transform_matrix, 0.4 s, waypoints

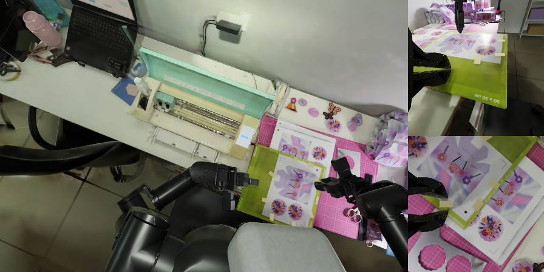R 392 -347 24, 15 12 -98, 67 -74 1, 29. L 282 -75 21, 17 -69 -70, -16 68 -71, 0. Camera 167 146 1051, 22 8 -97, 36 -93 0
right matrix: 0.723 0.674 0.150 0.392 0.663 -0.739 0.124 -0.347 0.194 0.010 -0.981 0.024; gripper: 0.029
left matrix: -0.972 -0.161 0.172 0.282 -0.236 0.684 -0.691 -0.075 -0.006 -0.712 -0.703 0.021; gripper: 0.000

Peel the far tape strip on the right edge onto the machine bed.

right matrix: 0.723 0.674 0.149 0.392 0.663 -0.738 0.122 -0.346 0.193 0.010 -0.981 0.023; gripper: 0.012
left matrix: -0.972 -0.161 0.170 0.282 -0.235 0.684 -0.691 -0.075 -0.005 -0.711 -0.703 0.021
